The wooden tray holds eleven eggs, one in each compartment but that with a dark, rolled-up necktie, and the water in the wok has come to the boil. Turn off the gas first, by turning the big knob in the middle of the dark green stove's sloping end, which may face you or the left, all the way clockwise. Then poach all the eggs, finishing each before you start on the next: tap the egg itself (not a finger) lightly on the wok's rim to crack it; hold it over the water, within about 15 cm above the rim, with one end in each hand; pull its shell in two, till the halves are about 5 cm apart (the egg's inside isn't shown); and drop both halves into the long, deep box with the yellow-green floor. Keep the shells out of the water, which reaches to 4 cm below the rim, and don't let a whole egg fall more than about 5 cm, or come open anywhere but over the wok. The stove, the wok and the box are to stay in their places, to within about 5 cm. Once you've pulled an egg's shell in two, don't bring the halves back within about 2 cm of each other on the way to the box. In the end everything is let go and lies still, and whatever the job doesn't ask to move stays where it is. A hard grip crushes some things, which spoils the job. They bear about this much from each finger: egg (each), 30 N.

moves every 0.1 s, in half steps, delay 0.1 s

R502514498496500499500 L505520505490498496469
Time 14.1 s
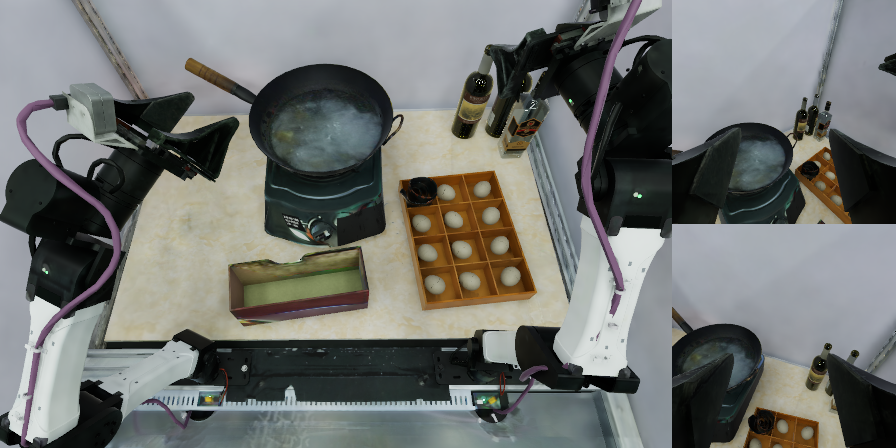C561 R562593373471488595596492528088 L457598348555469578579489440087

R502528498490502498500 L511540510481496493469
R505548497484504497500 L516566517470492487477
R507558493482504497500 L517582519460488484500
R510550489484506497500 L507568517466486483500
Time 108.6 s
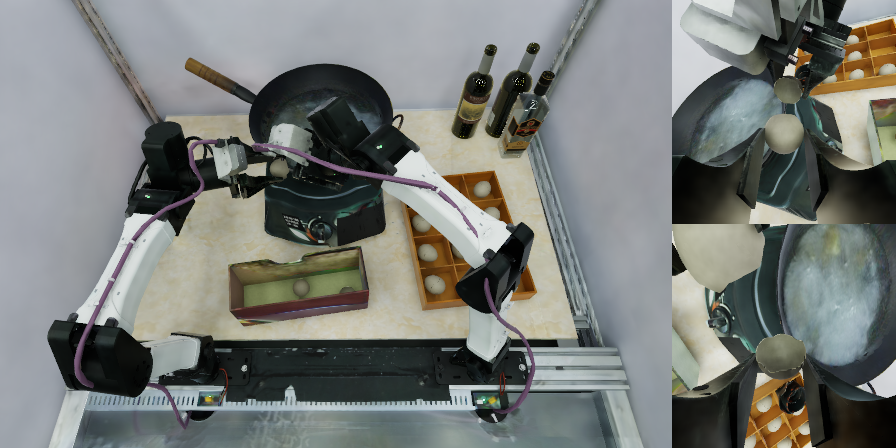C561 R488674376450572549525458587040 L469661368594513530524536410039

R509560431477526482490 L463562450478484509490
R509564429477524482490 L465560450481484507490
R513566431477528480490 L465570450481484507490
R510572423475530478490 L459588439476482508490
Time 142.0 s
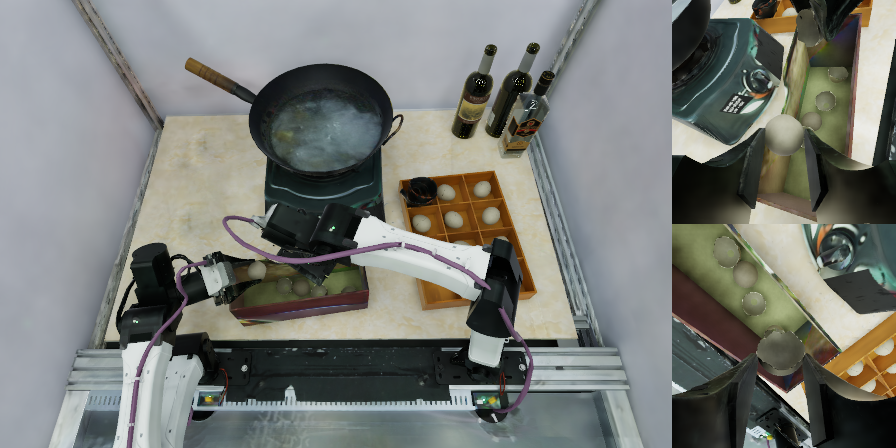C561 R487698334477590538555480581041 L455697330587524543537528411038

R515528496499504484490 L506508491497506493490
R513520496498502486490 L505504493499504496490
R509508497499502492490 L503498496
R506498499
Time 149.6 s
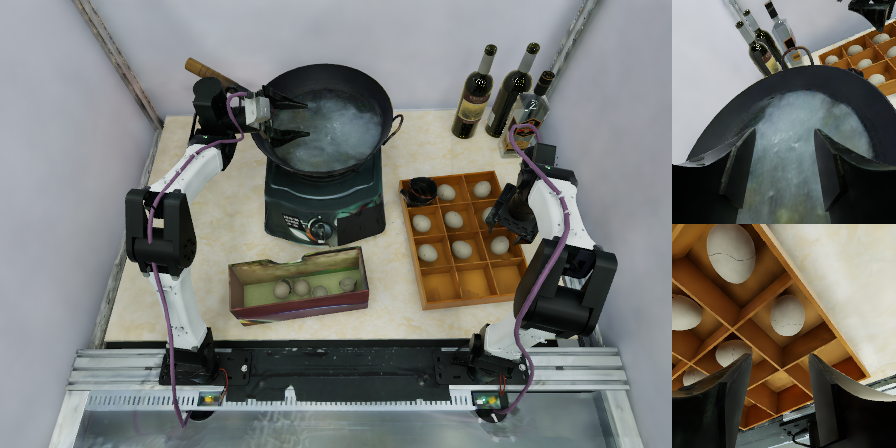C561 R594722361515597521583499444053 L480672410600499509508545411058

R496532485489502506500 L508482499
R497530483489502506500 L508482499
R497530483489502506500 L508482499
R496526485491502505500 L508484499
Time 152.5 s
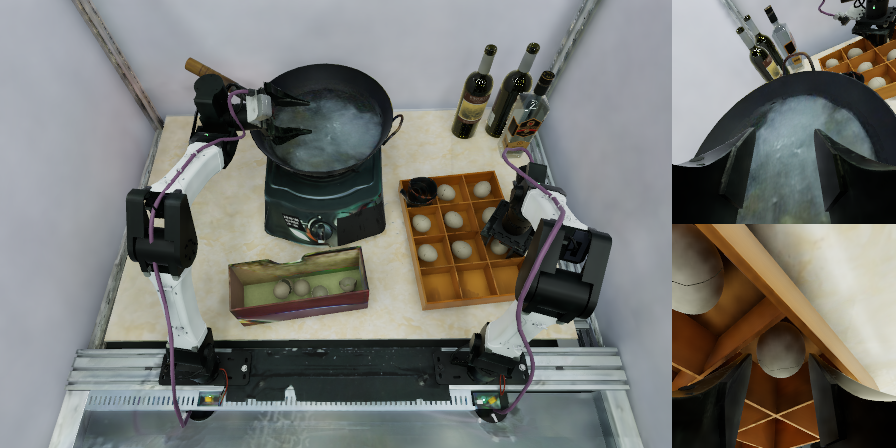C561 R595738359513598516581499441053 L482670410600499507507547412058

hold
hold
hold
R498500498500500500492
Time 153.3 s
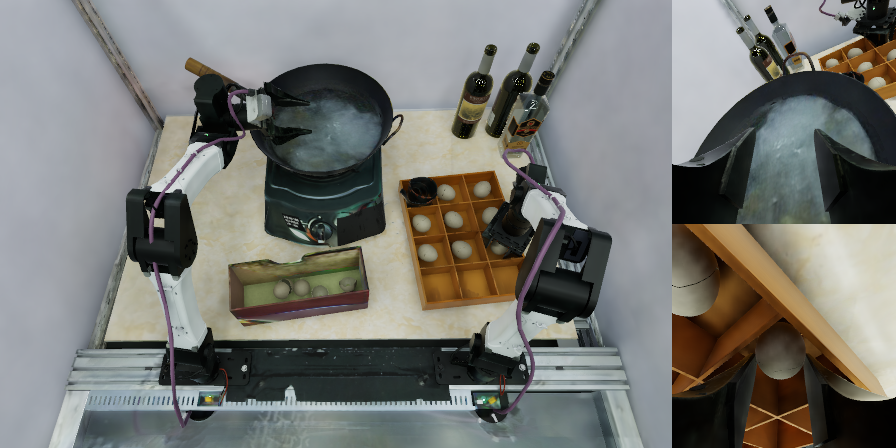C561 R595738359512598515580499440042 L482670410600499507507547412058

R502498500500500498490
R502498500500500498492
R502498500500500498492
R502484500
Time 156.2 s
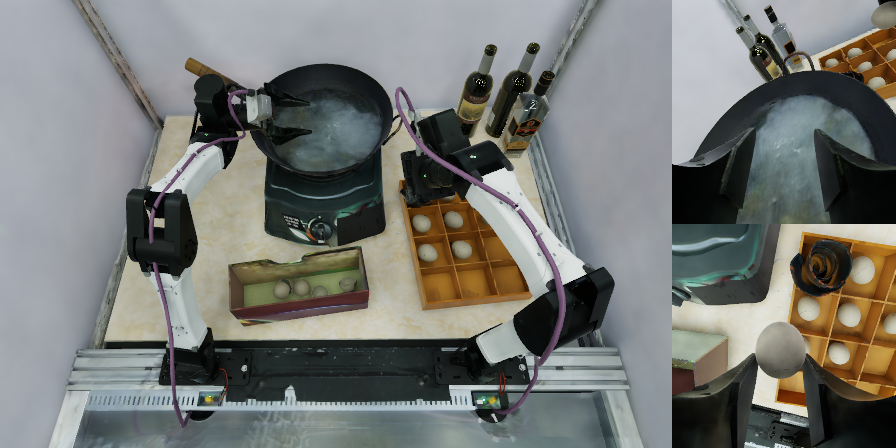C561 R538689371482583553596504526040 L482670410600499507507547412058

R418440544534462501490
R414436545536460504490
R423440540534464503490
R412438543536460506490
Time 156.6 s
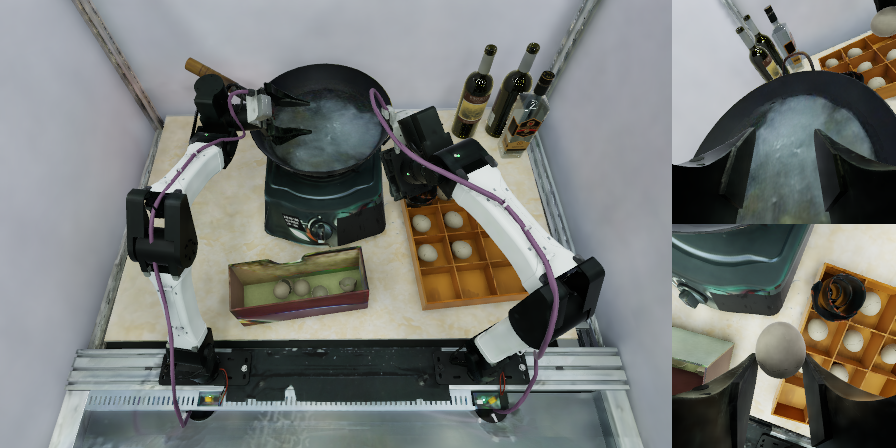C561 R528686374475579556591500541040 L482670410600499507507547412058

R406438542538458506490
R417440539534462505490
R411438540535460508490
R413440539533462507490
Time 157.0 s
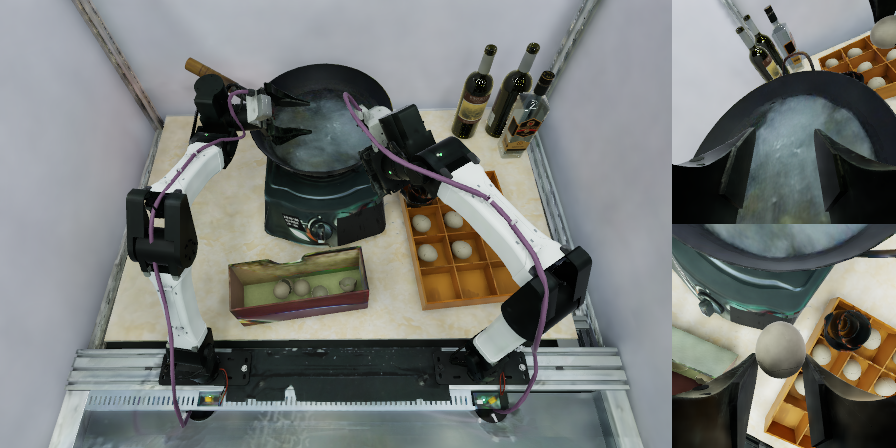C561 R518685377466575557583496556040 L482670410600499507507547412058

R415438539535462508490
R423450540531468509490
R437460539527476508490
R451466539525482510490
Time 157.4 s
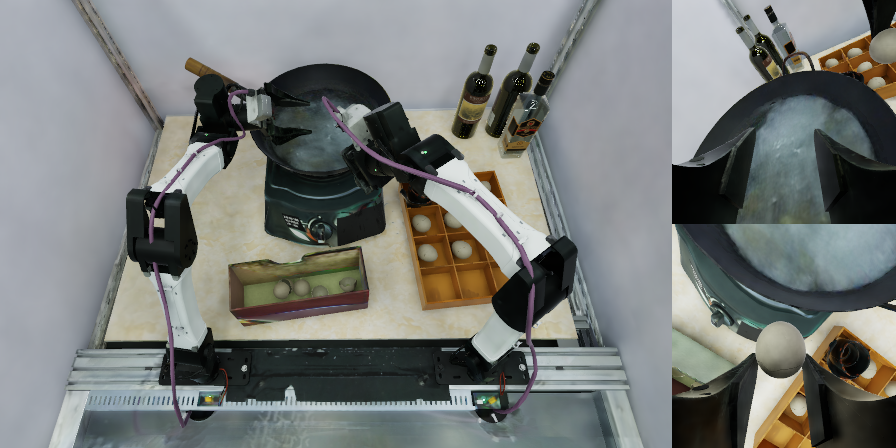C561 R509684380458571556575491566040 L482670410600499507507547412058

R458466538523486510490
R458462534522486512490
R461464530521488509490
R463468529519488509490
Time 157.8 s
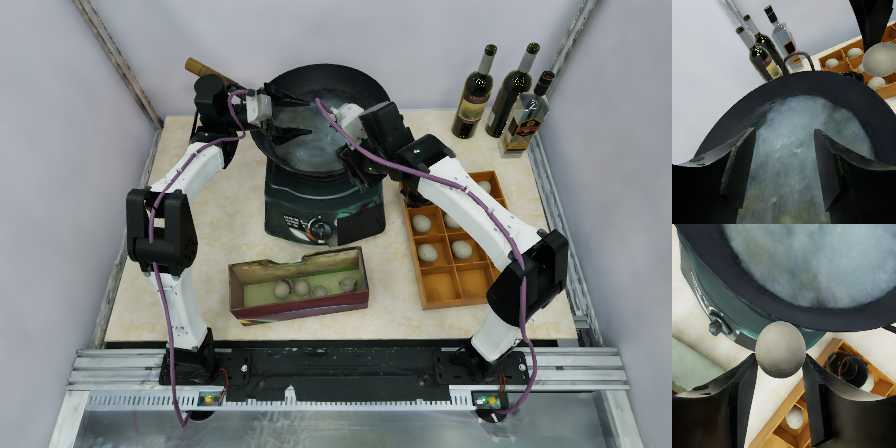C561 R507685383456570557572490568040 L482670410600499507507547412058

R463470529519488509490
R463470527519488509490
R468466523519488509490
R471464520517490509490
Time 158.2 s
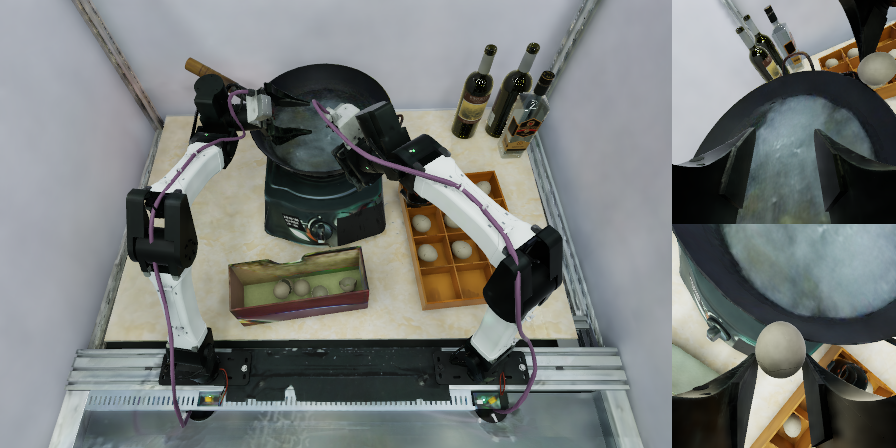C561 R505687385455569557571489570040 L482670410600499507507547412058

R473464516515492508490
R475466514515492508490
R475464514515492508490
R475464514515492508490
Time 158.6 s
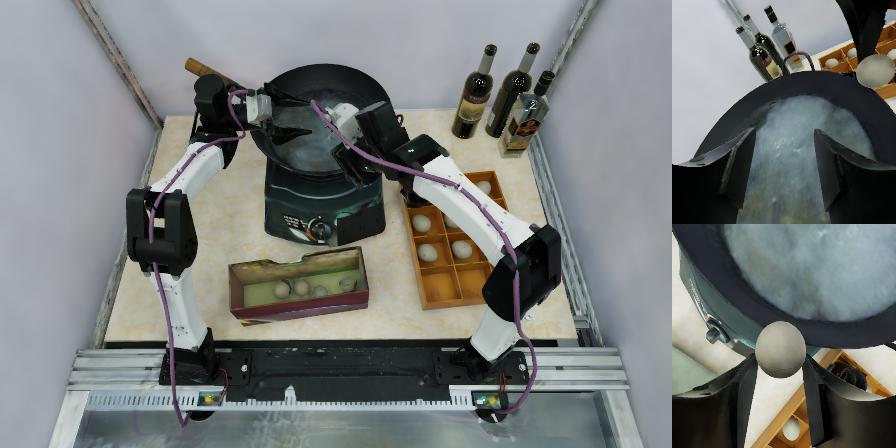C561 R504687386454568557570488570040 L482670410600499507507547412058

R478466513513494508490
R482470509511494506490
R489476506507496505490
R495486505
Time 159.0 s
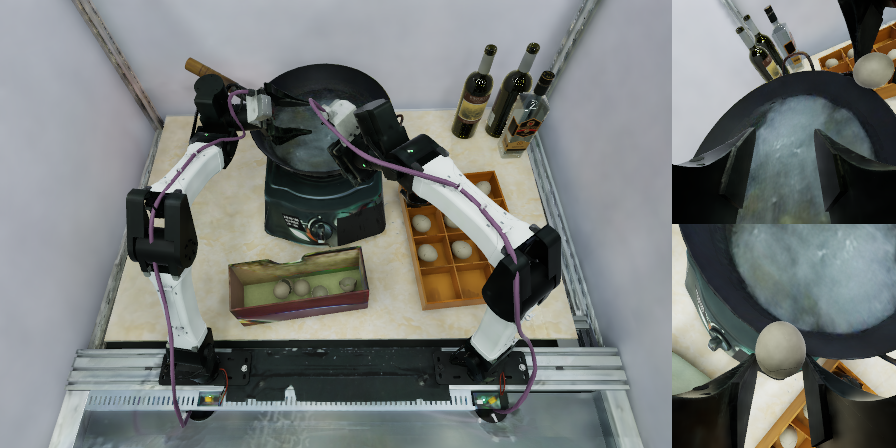C561 R502684387451564559568487572040 L482670410600499507507547412058

R502494502
hold
R504502499
R504502499
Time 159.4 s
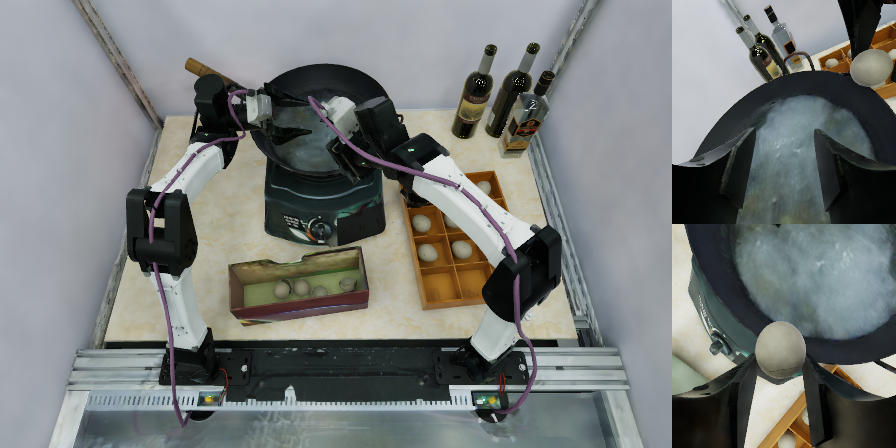C561 R501682388449562559568486572040 L482670410600499507507547412058

R504504499
R504504499
R504504499
R504504499
R504502499
R502504498
R502504498
R503504496
R502502498
R502502498
R502502498
R502508498
R500510498
R500516498
R500522498
R502526498
R502528498
R500524500500502500490
R497518504
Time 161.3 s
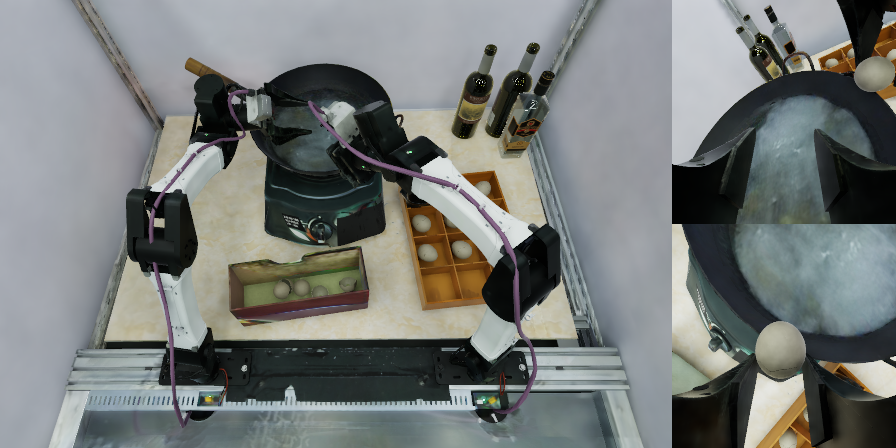C561 R501686387450565558567487573040 L482670410600499507507547412058

R497516504
R499518504
R502520502
R500500500500500500490
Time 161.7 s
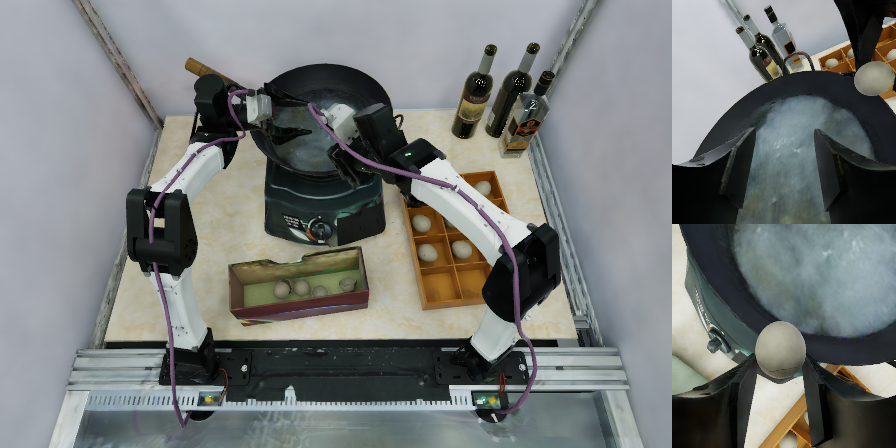C561 R501687387450564558568487573040 L482670410600499507507547412058

R500500500
hold
hold
R496482510509488493490
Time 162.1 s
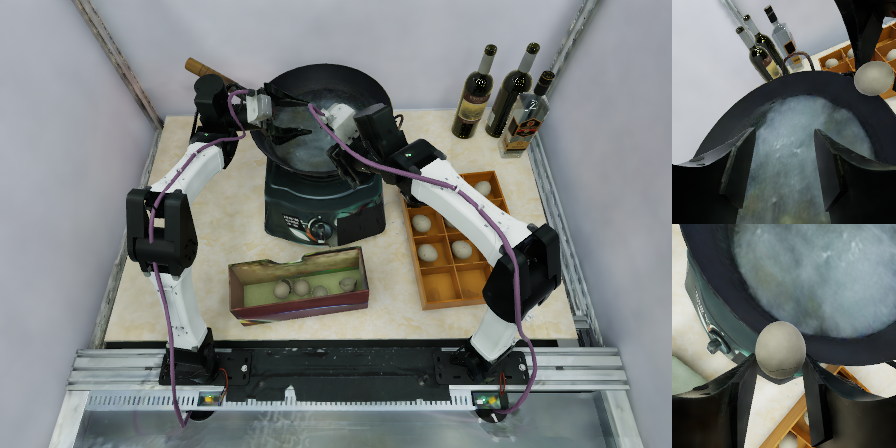C561 R501686387450564559568487573040 L482670410600499507507547412058

R495462519518476489490
R491450533525464484490
R488450539530458478490
R490468549530456476490
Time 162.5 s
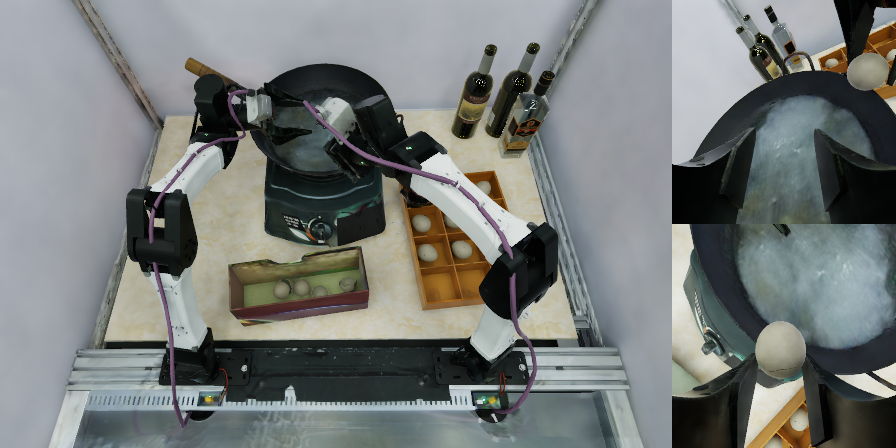C561 R499680390446561558560479577040 L482670410600499507507547412058

R492486551529454472490
R489500557527452472490
R488504561529452472490
R485502558528454474490
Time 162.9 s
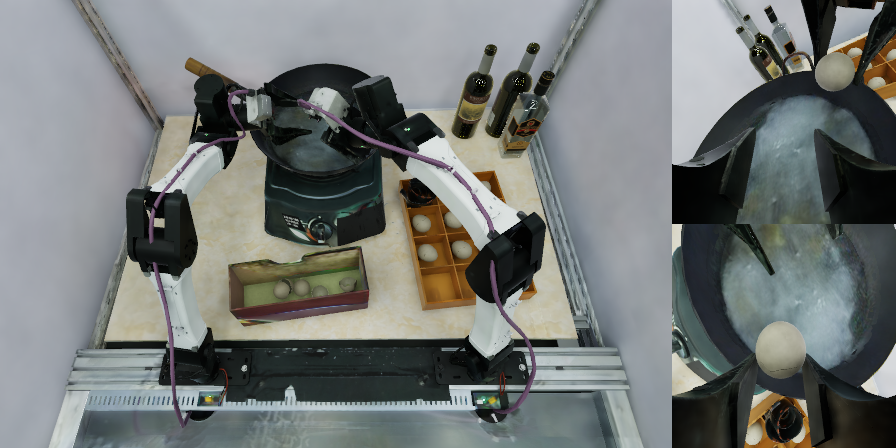C561 R498677399441559556541462583040 L482670410600499507507547412058

R486502548526458476490
R487498541521462481490
R492500523514472486490
R495500517512476490490
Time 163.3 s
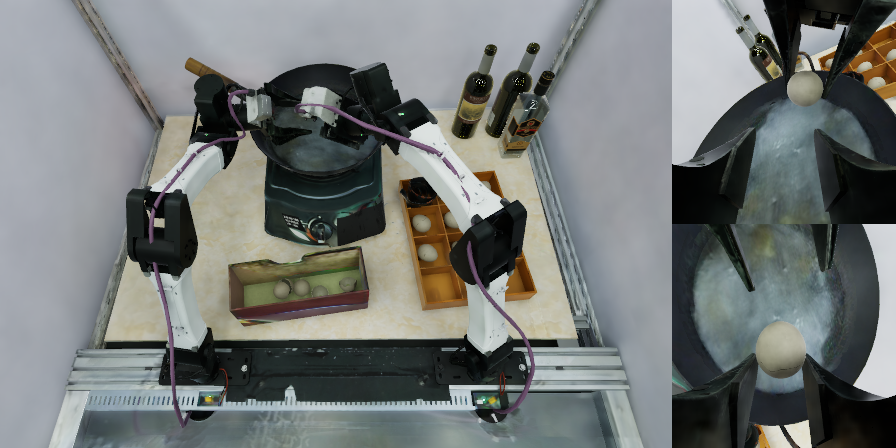C561 R495676407438559552521449583040 L482670410600499507507547412058

R498504514510480489490
R493502517509480491490
R495504519509482491490
R497506520507484493490
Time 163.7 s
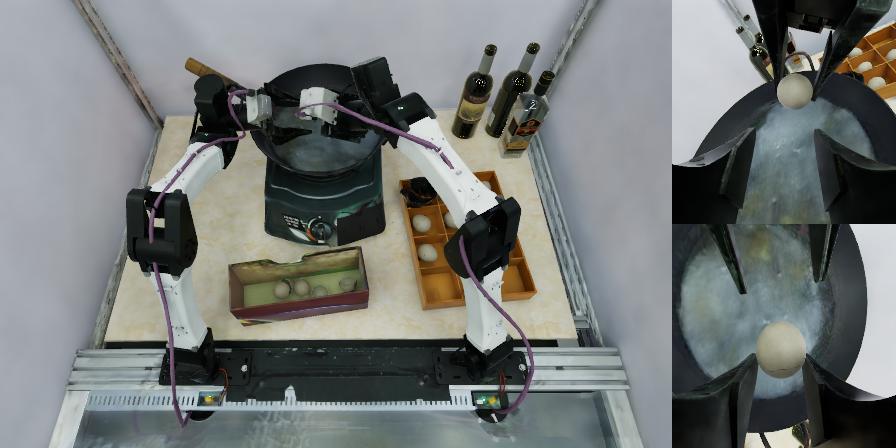C561 R494676410436558550512443582040 L482670410600499507507547412058

R497508518505484493490
R497506516505486493490
R499506508503488494490
R500508500501492496490
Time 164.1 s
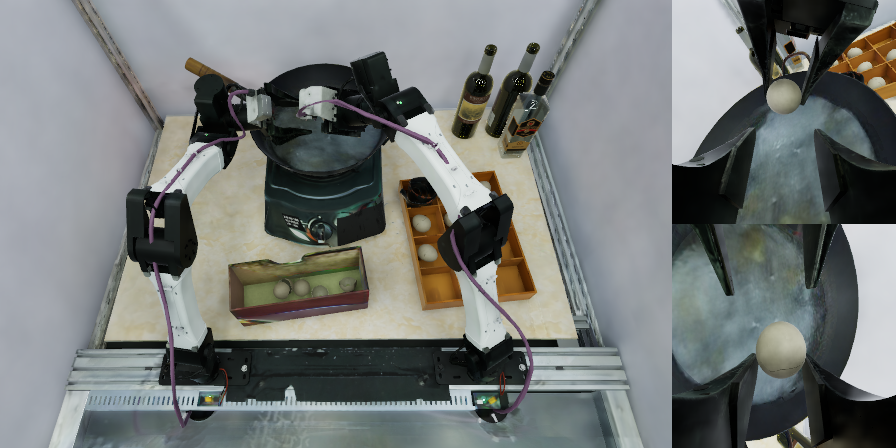C561 R494676414435558549506440580040 L482670410600499507507547412058

R500508498498494498490
R500506500
R500506500
R500506500
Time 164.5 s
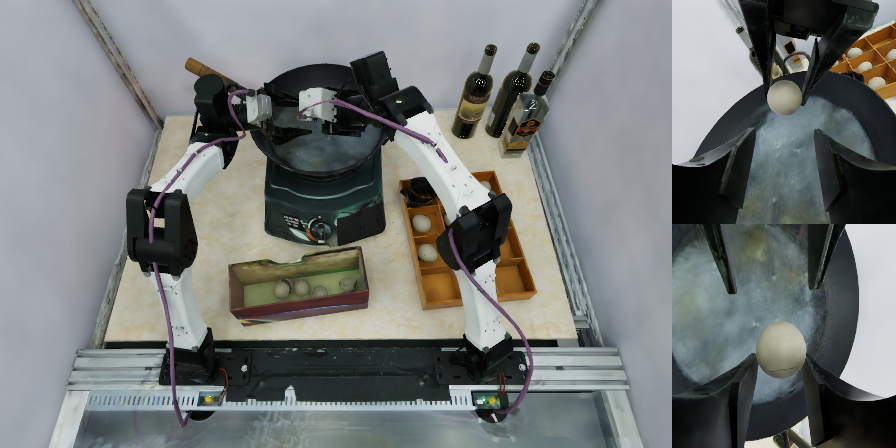C561 R494676413435559547503440580040 L482670410600499507507547412058

R502504500
hold
hold
hold
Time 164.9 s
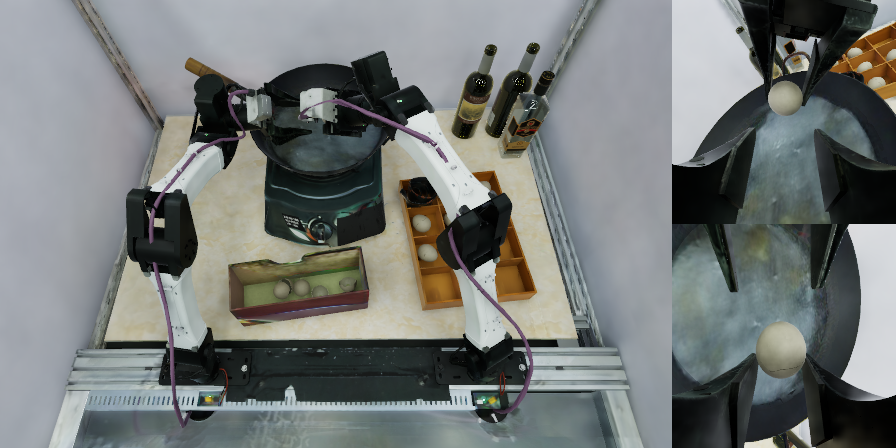C561 R494677413434559546502440580040 L482670410600499507507547412058

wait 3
L510498500
L520498501
L532496501
L538494502
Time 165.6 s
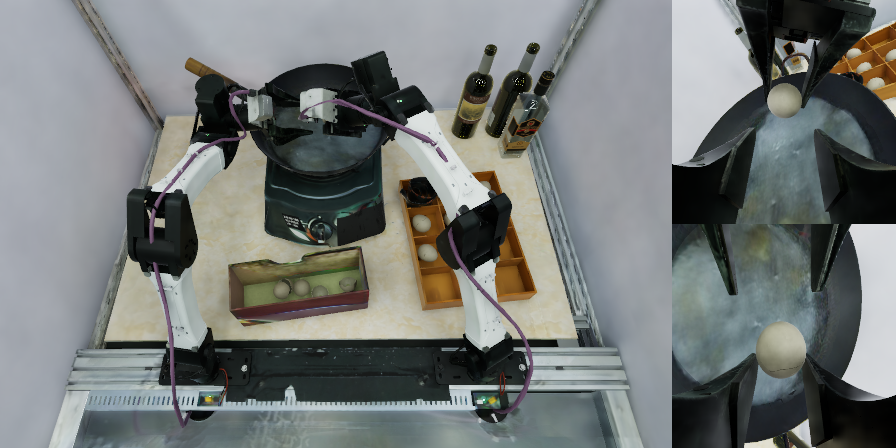C561 R494677413434560546502440580040 L483670409600499506506547412058

L538494506
L522492512
L516488513
L514486514
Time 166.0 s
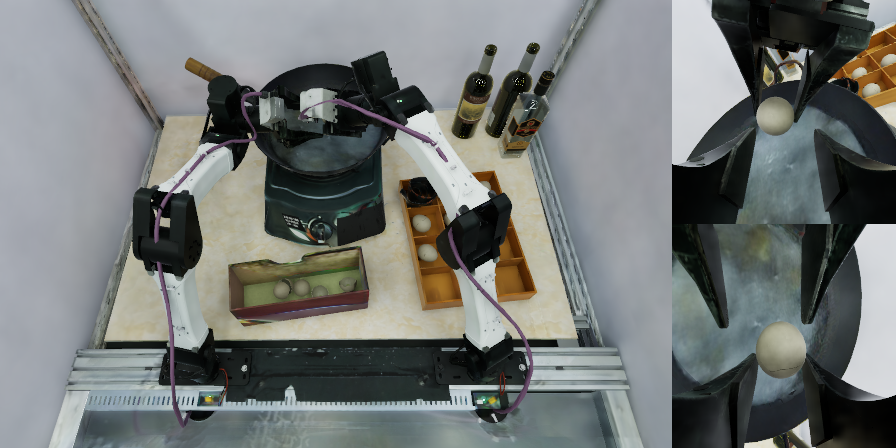C561 R494677413434560546502440580040 L488671408600499505504545411058

L518484513
L522484512
L522486512
L519486511
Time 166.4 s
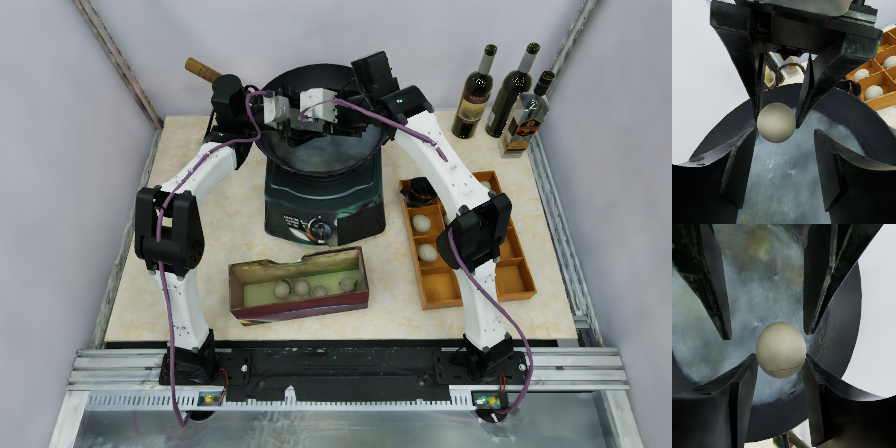C561 R494677413434559546502440580040 L491671408600499505505545411058

L510488512
L504488513
L502486512
L502486512
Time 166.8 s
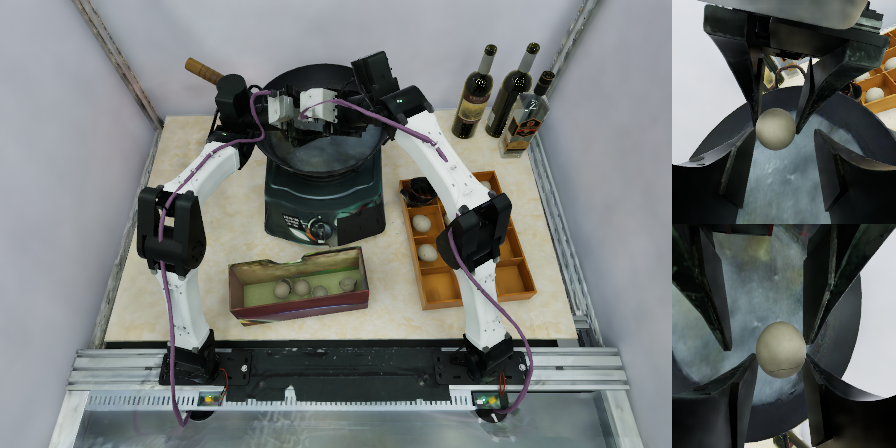C561 R494677413434560546502440580040 L492671408600499505505545411058

L502486511
L501488508
L501494504
hold
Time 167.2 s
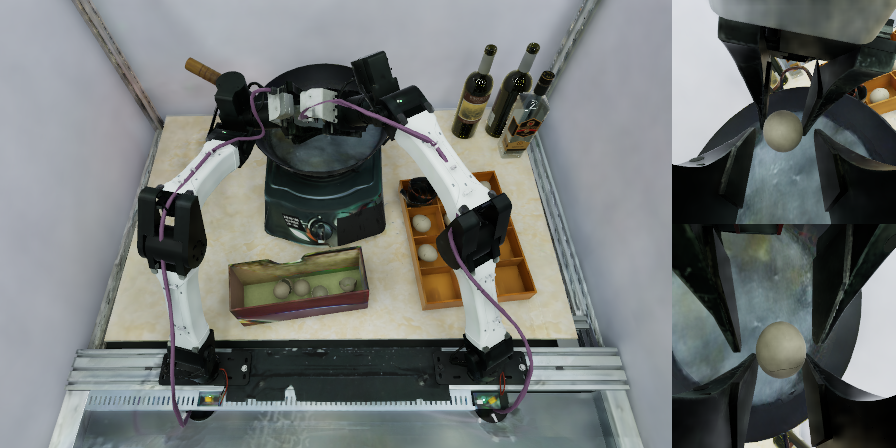C561 R494677413434560546502440580040 L492669410600499507506546412058

hold
hold
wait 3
L500500500500502500492
L500498500500502500492
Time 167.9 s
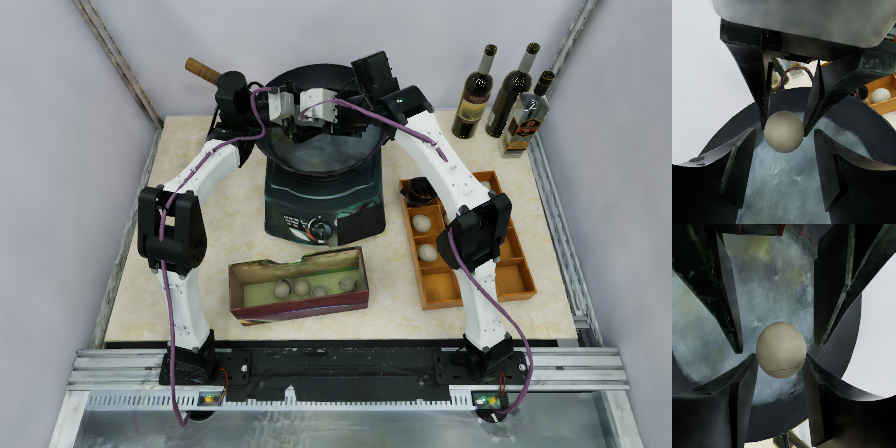C561 R494677413434559546502440580040 L493669410600499507507546412057

L500500500500502500484
L498500498500502500484
L499500496500502500484
L498500498500500500489
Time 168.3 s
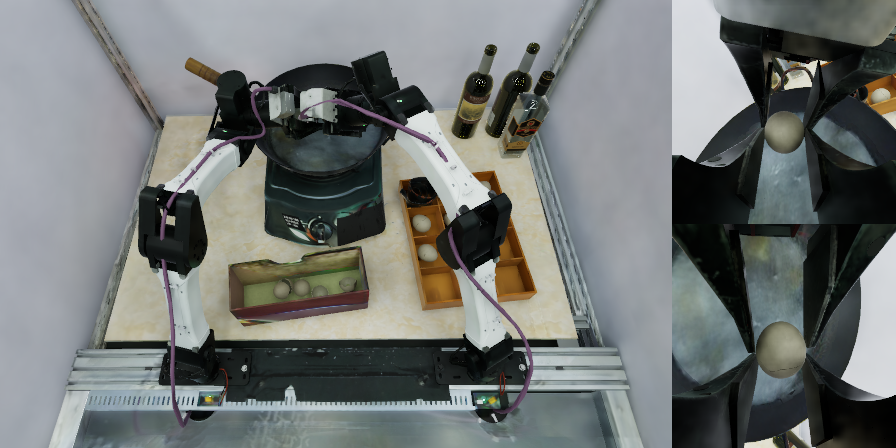C561 R494676413434559546502440580040 L493669410600499507506546412040

L498500500500500500491
L498500500500500500492
L498500500500500500492
R504502501 L494496497
R508502501 L490492496
R514502504 L483486495
R519502507 L477480492
R527502508 L473474490
R533504509 L468468487
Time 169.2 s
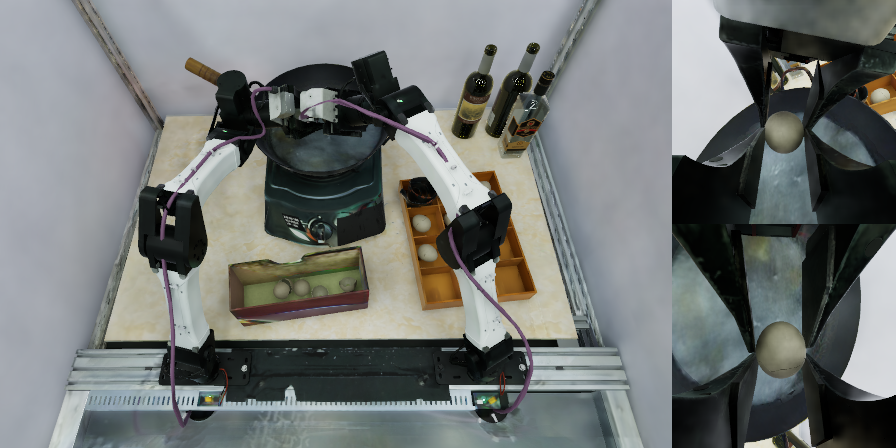C561 R494676413434559546502440580040 L493669410600499506506546412039

R539504512 L462462484
R546506515 L454456483
R547504487494512497490 L444456455500498502490
R545506461488522496490 L437456427497496504490
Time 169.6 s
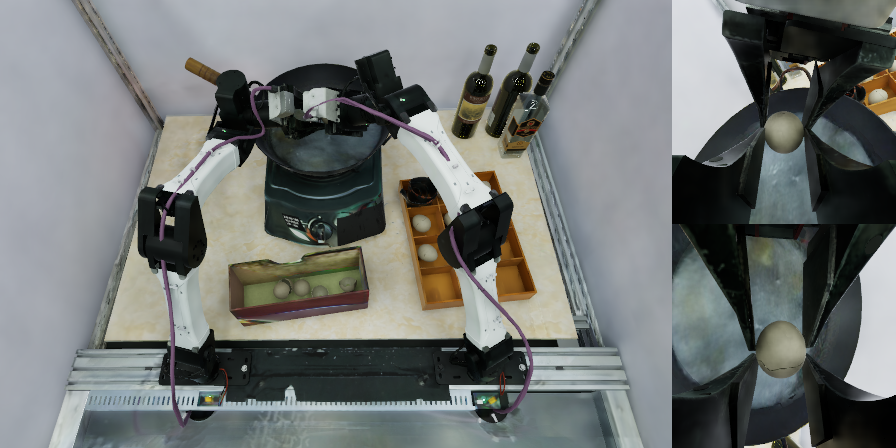C561 R494676413430558542500441581040 L492669409600500506506545411039

R549508445487530494490 L435456411497496506490
R553496435485540492490 L432448402503494507490
R561496437485550490490 L432448404507494507490
R565512433480556485490 L432466402503492509490
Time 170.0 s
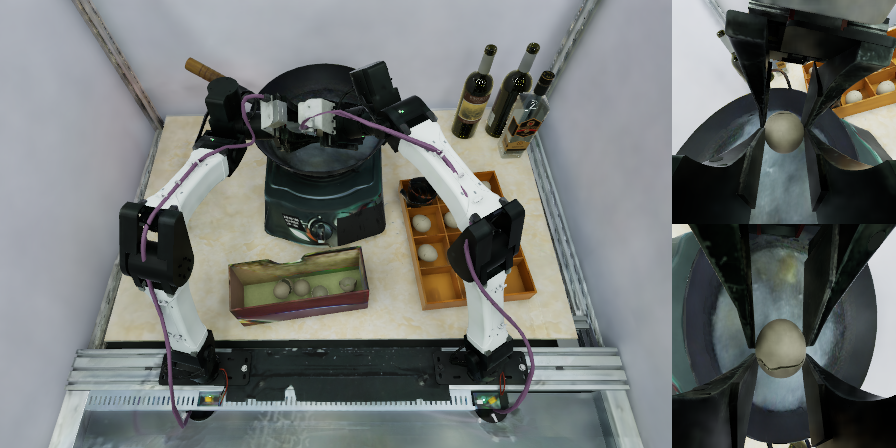C561 R492676402430559540503446584040 L488667398600503507505540409039

R550520443480544489490 L449484423499494506490
R522516427479536493490 L468504418495498507490
R508514412478532497490 L472518419491498509490
R510520396474534496490 L471522404488498510490
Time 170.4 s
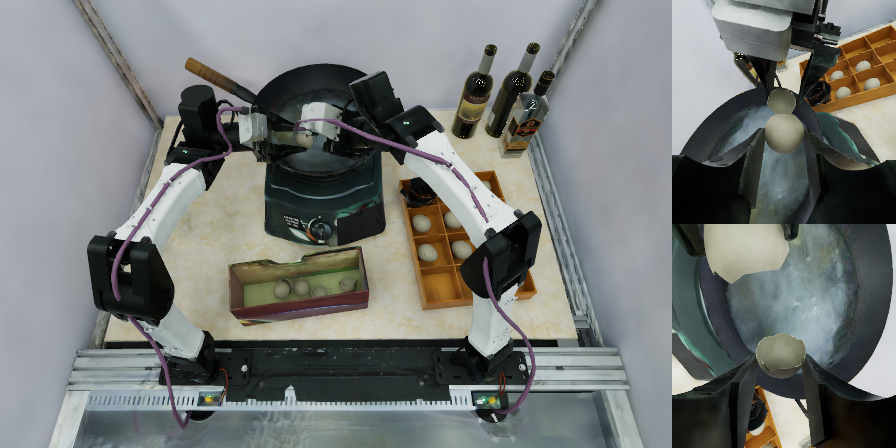C561 R498676395442565549517451585040 L481663387599506511507542409039

R514514413478528499490 L472508421493496507490
R515512415480530499490 L470508420495494507490
R517520416480532499490 L468518420494494509490
R517532404476536496490 L465534413490492511490
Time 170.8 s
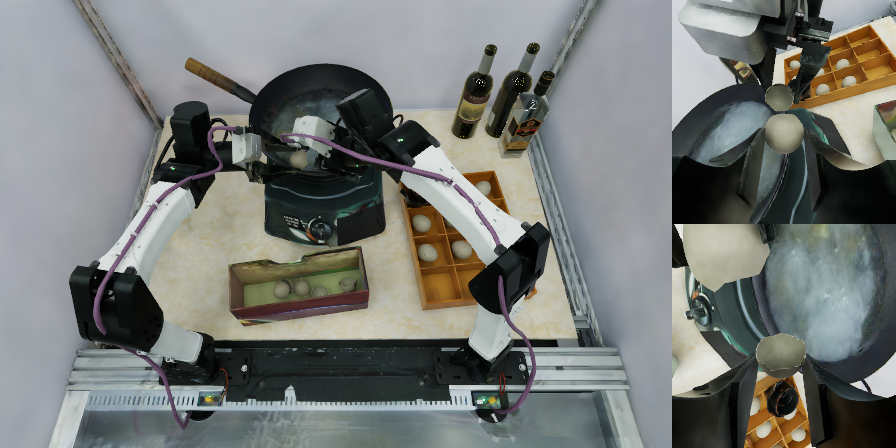C561 R496677383447569549526458587040 L478664375599510511506539408039

R513530415478528497490 L469528430493494509490
R515528419480530497490 L471534431493494509490
R520534424480532497490 L471544431493494509490
R520544412479534495490 L468560420489492508490
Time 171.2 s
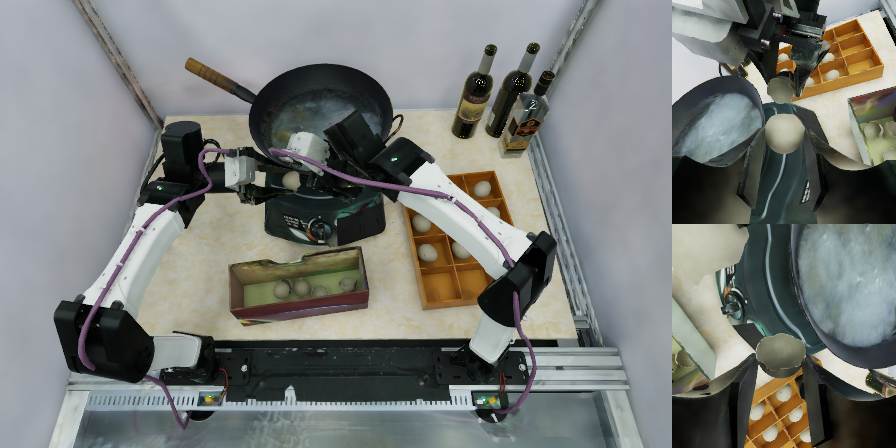C561 R495679371452574548534465587040 L475667364598514512506537407039

R518536424483528495490 L472546435491494507490
R518538428483528495490 L474544437495494507490
R521542432485530496490 L475550441495494507490
R522552425483530495490 L472572431491494509490
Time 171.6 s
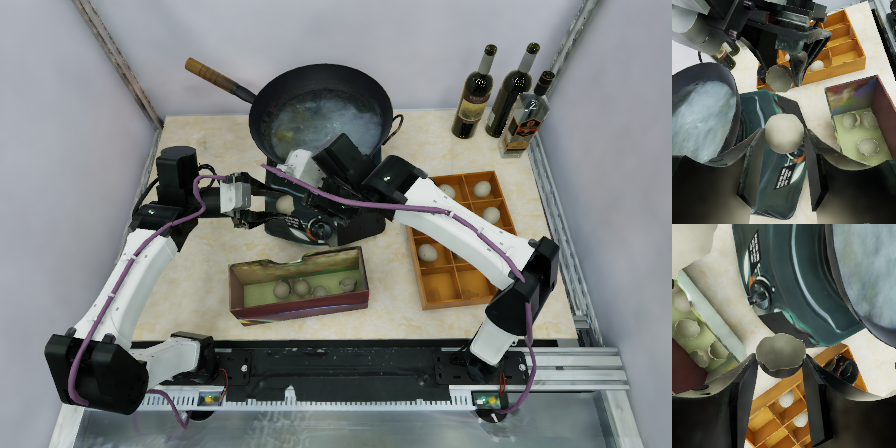C561 R494684361457578546542472586040 L472673354597518514507535406039

R521544434486524496490 L477558444493494507490
R518544436486524496490 L478556446495494505490
R520544440488528496490 L478562448495496505490
R520552436486528496490 L477574442493494507490
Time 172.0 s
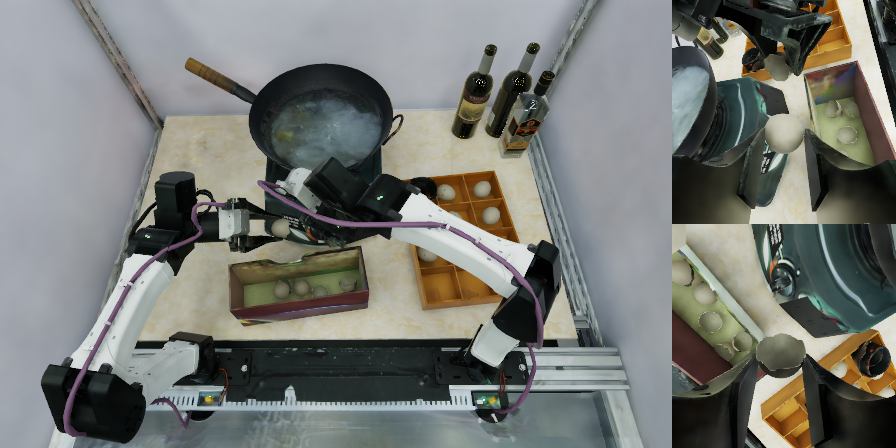C561 R494690351462581544549478584040 L469681345596522515508532406039

R519546444488524496490 L480562450493496505490
R520540452490524496490 L483554457495496505490
R520532463494522497490 L484548463495496503490
R520530463496520497490 L485548465493496503490
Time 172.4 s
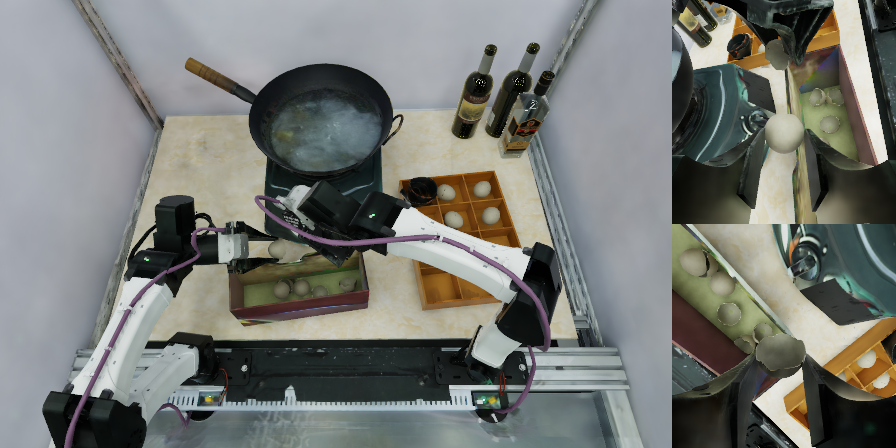C561 R494696343466584541555483581040 L467689337596525517508531405039

R519528467496518497490 L487544468493498503490
R517522472498516498490 L488536474493498503490
R515518480498514498490 L489532478494498501490
R517518482501512496490 L491530478494498501490
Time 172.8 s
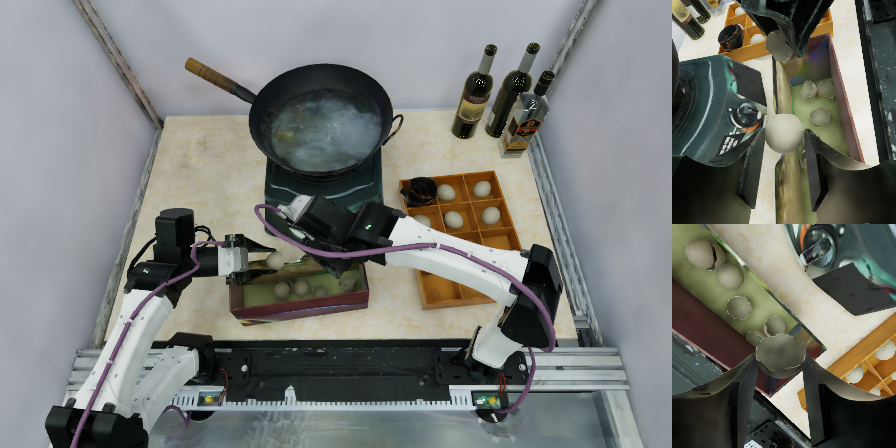C561 R494699338468586540559485579040 L465693334595526517509530405039

R517518482501512496490 L491530478
R519520483501512496490 L493526479
R517518482501510496490 L493528481
R518514489501510496490 L495524483
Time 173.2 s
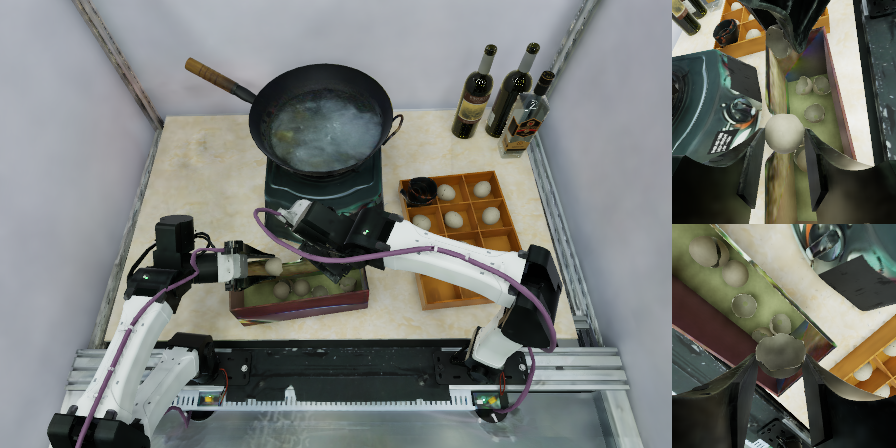C561 R494701336469587539561486578040 L464696331595527517509530405038

R517510493503508496490 L496520487
R519508495503508496490 L495514491
R519508495503506496490 L497512493
R519508495505506497490 L497512493
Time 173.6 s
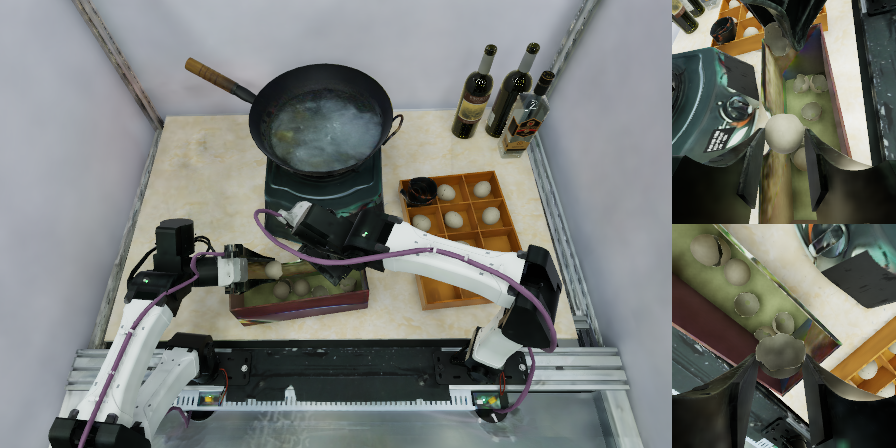C561 R494701335470587539563487577040 L464697330595527518509530405038

R519508495505506495490 L497512493
R517506497503504496490 L499510494
R508502501 L499506494
R506502503 L501500494
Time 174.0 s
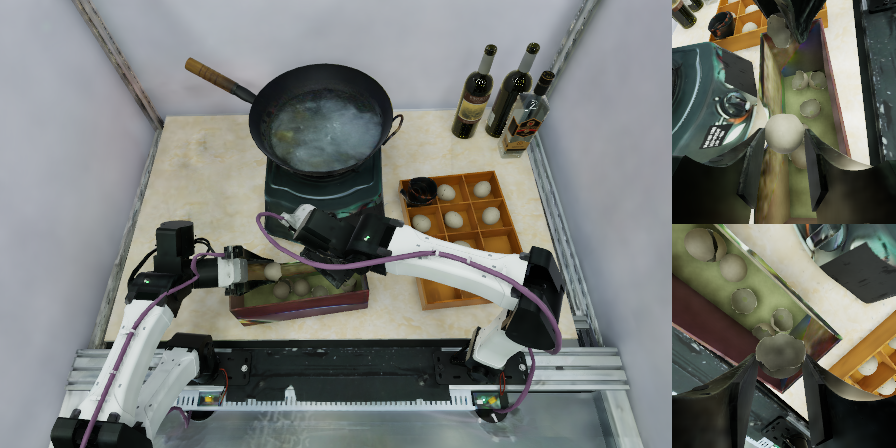C561 R496702335471587541564486576040 L463699330594528518510528405038

R504502503 L503498496
R504502501 L503496496
L503496496
L503496496
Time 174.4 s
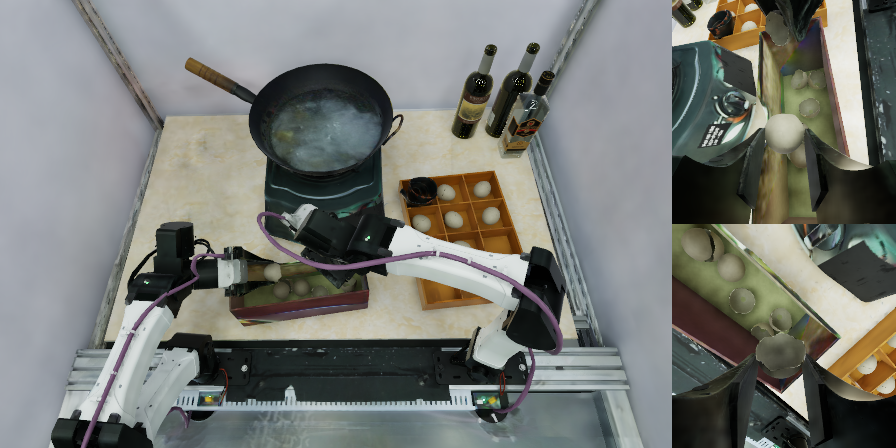C561 R496702335472587541564485575040 L463699330594528518510528405038

L502496498
hold
hold
hold
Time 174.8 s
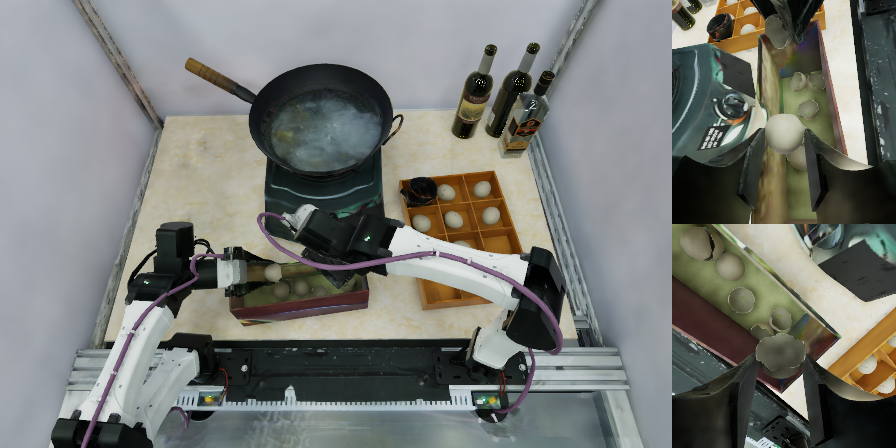C561 R496702335472587541564485575040 L464698330595527517510528404038

R500500500500500500514 L500500500500500502520
R500500500500500500514 L500500500500500502521
R500500500500500500512 L500500500500498502518
hold
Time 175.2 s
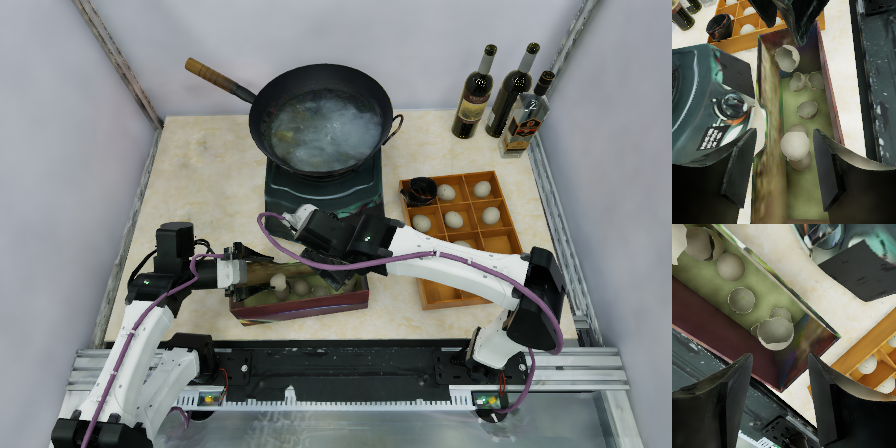C561 R496702335472587541564485575052 L464698329595527517509527404057

hold
L499500504
L499502504
R512490502 L491486503
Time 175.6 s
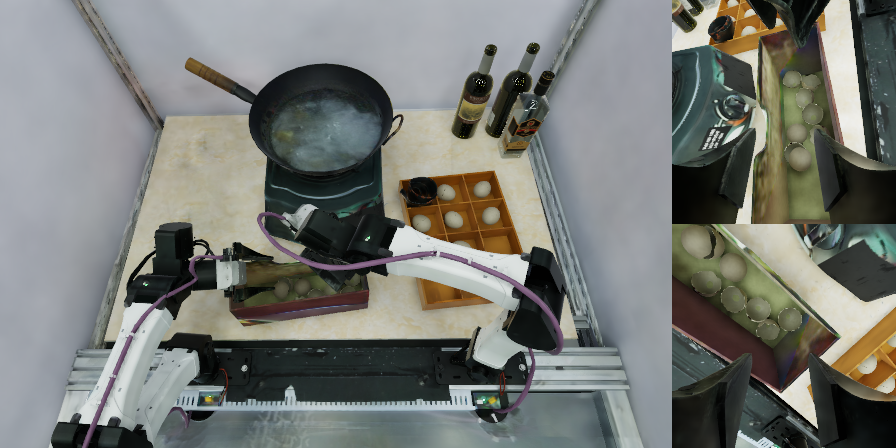C561 R496702335472587541564485575053 L464698329595527518510528405058

R524478502 L483472503
R551478510496500497500 L484450522504500501500
R576482516493500495500 L488432539505502497500
R580492519491500493500 L496438538505506495500
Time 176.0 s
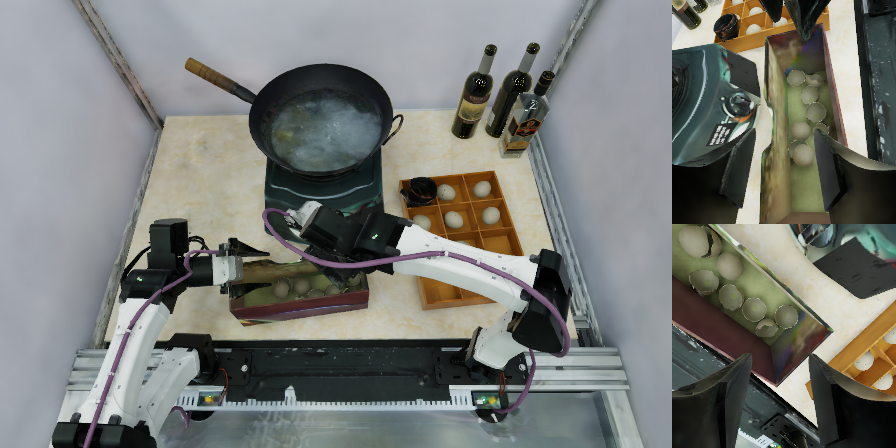C561 R499699336471586542566486574053 L462694331594528519511529405058

R585510513485496490500 L507444548506508491500
R582524509481492489500 L516446555508508489500
R587534512480492489500 L522442568510508487500
R562526504483492491500 L520448556512508488500
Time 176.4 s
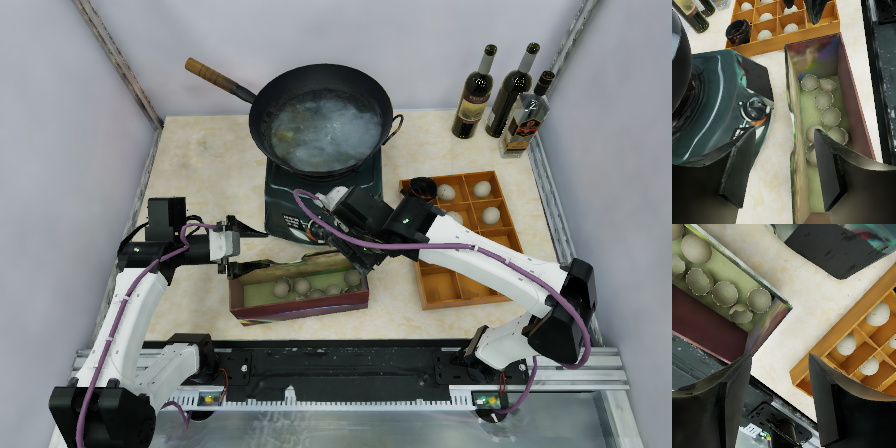C561 R513699341475588540569487571053 L462688340594527518510527404058

R558524503485490494500 L523446558512508488500
R558522505485488494500 L526446563512508488500
R575530510481490493500 L530438578512510486500
R562522508485492494500 L525448561512508488500
